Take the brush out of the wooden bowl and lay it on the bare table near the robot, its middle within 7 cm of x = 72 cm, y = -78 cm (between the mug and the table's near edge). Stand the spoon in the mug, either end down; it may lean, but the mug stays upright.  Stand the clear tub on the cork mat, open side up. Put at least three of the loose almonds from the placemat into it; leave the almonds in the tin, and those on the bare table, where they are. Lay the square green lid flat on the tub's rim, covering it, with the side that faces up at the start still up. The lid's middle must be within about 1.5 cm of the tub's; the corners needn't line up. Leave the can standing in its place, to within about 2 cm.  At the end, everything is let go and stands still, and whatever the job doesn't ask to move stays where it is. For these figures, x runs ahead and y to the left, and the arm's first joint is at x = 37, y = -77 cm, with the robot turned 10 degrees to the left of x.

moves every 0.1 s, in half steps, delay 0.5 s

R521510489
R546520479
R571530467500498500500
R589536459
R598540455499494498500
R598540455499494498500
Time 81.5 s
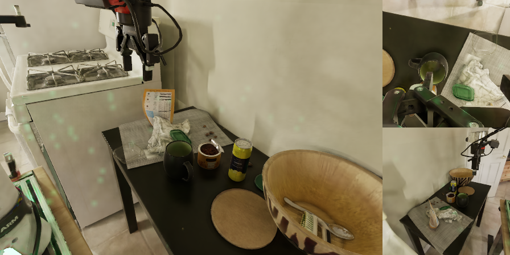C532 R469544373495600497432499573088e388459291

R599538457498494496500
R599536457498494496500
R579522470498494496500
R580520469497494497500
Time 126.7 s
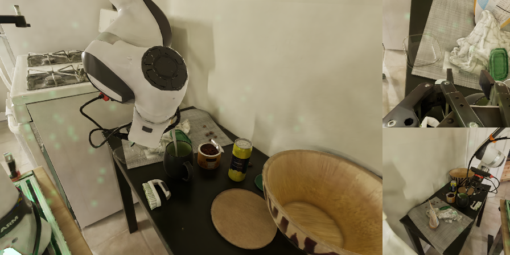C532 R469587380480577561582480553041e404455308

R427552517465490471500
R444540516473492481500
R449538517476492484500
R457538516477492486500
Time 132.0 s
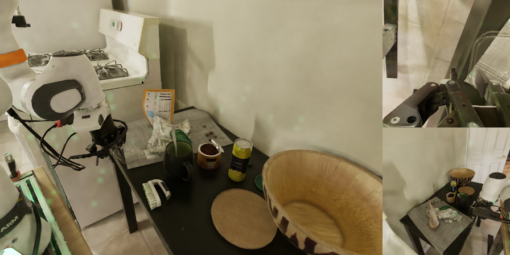C532 R441618382514599508562485577030e404458332

R507508534512504502500e525512531
R512500534511504500500
R511492537510502498500
R510488541512502497500
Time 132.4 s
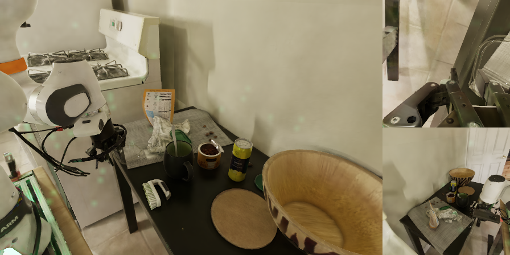C532 R440622382512599509562486577030e409460336

R510486541512502497500
R510484539512502497500
R509486533510502498500
R506490521506500500500
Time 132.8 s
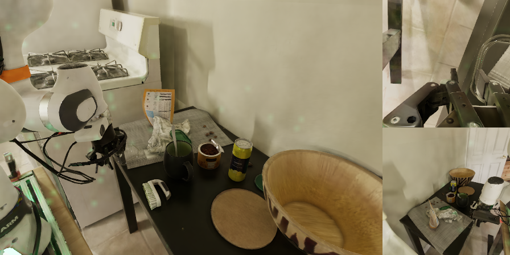C532 R440624381510599508563487577030e413461339

R504494509
hold
hold
hold
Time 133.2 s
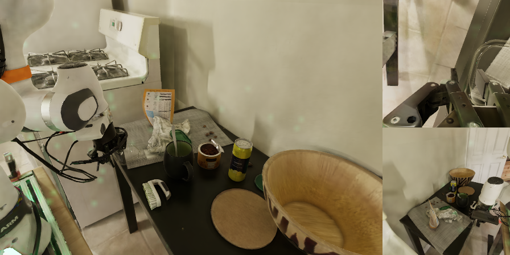C532 R441623385511599512563484576030e412461340

hold
hold
hold
R497500499500500500470
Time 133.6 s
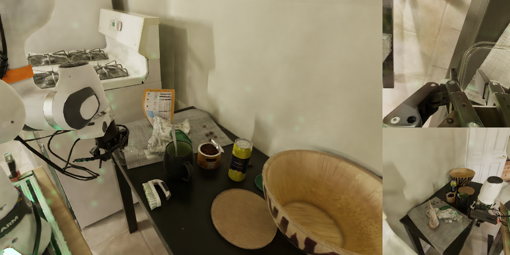C532 R441623386512598513563483575030e413461340

R497500499500500500470
R497500499500500500473
R497500499500500500483
R497500499500500500494
hold
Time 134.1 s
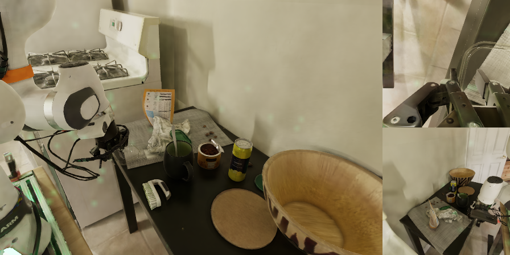C532 R441623386511598513563483576028e413461340

hold
hold
hold
hold
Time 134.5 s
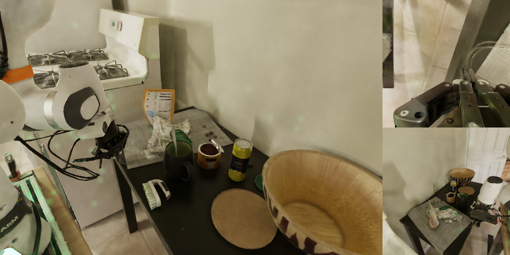C532 R441623386511598513563483576003e413461340

hold
hold
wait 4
R504474498
R504454500503502501497
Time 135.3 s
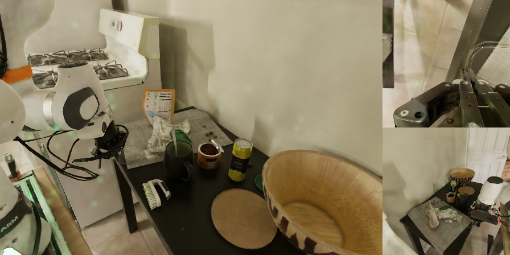C532 R441623386511599513563483576003e412461340

R497452499e479474422
R495426489500494506497e452464373
R494438481497494508497e458470386
R507408469495492509497e419470345
R533384454496490510497e378480323
R557358444497488510497e344490302
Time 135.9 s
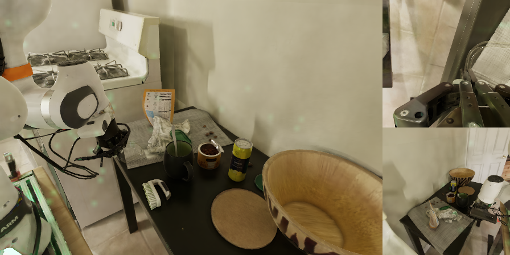C532 R444620387515598515565479573003e410460337

R551358462504488509497e350494313
R538360487510486509497e360496322
R546340490517484510497e354506311
R526358506520482511497e377508330
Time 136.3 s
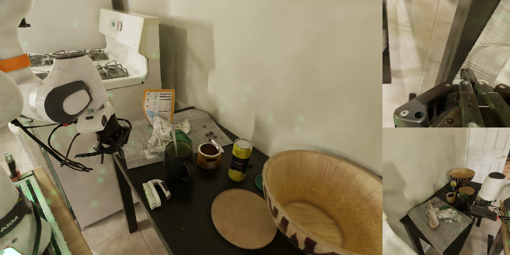C532 R446617383516598511565481573003e405458332

R540354492520480511497e377520341
R553372481516480508497e397524376
R566394466512482502497
R572418460506484500497
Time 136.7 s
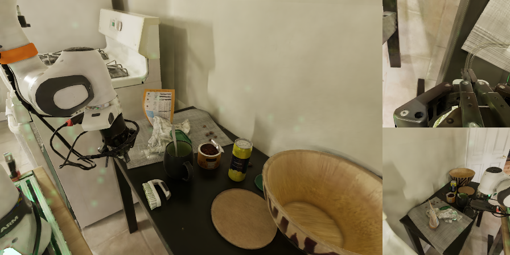C532 R455610374516599504566486574003e396457323

R554446469502486499497
R564458461497486499497
R574464455497486497497
R588464447495486498497
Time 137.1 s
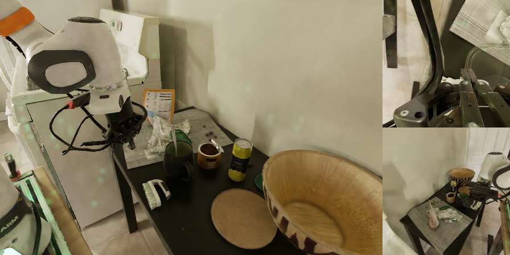C532 R462594372510599513563484576003e385458308

R592466445496484500497
R593472447496484500497
R588480451496484500497
R582488453496484500497
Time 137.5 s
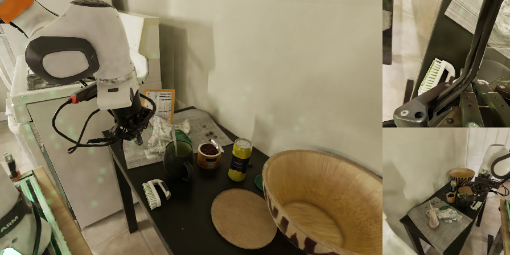C532 R468589367510598516560482578003e381459303

R587496449494484502497
R595500446494484500497
R598504445496484500497
R602510443496484500497
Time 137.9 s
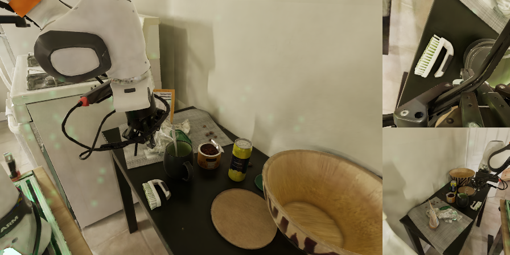C532 R479586359511598516556481580003e384458305

R607518443495484498497
R608524441495484498497
R588518456495488498497
R586524456495488498497
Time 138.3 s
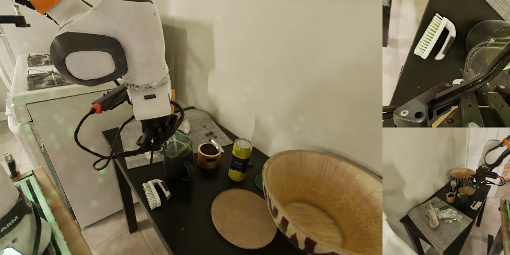C532 R489587352509598516553482583003e392456308

R588528456497488497497
R595534448497486497497
R581526456497488497497
R582532458497490497497
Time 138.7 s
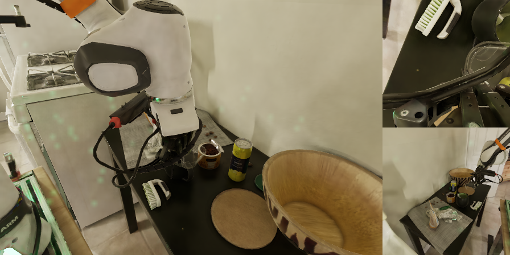C532 R499590345508598516550482585003e404455310

R585536459498490496497
R590542457498490496497
R578532464500492496497
R580538463500492496497
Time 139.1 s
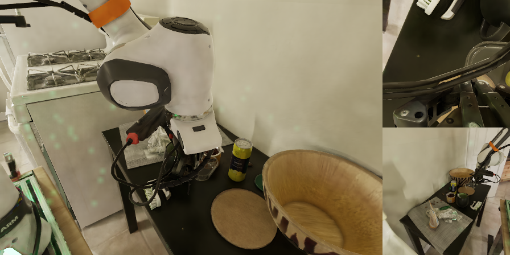C532 R508596339507599516548483586003e416456312

R583542464500492496497
R586544463500490496497
R574534470500492496497
R564538478501492497497
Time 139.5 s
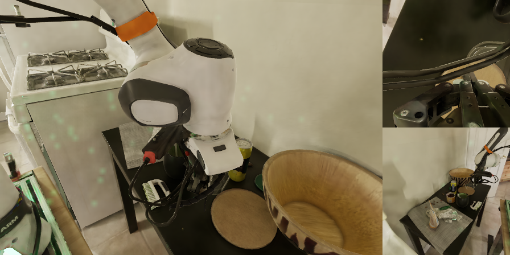C532 R515602334506599515546484587003e427458313

R554536489502494495497
R547534494502494495497
R542530498502494495497
R538524502502494495497
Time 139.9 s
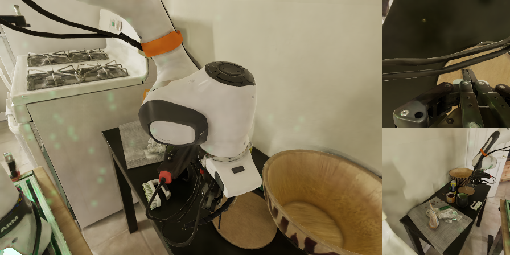C532 R523609329506599514545484588003e438461315

R536518505502494495497
R535512505504494494497
R532508504504494494497
R532506504504494494497
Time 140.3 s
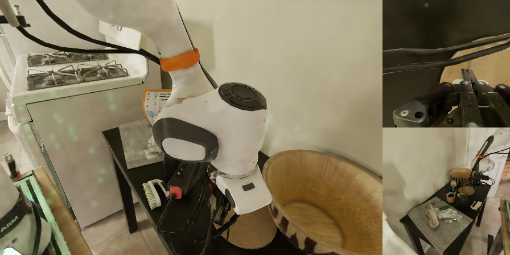C532 R526616327506599514544485588003e446465316

R531506502502494495497
R530502505502496495497
R529502503502496495497
R528502504502496495497
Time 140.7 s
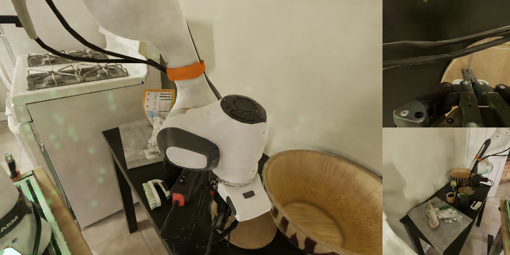C532 R526620328506599514544485588003e450467317

R528502504502496495497
R528502504502496495497
R528502504502496495497
R528502504503496497497
